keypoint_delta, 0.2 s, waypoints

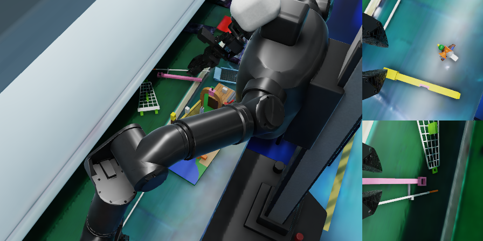R 36 1186 1079, -67 73 12, 16 -1 99, 28. L -180 1176 290, 5 98 18, -10 18 -98, 35. Camera 1265, 0 83 56, 100 0 0

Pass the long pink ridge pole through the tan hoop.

R501500500500499502497500494 L496496501484499474500509482
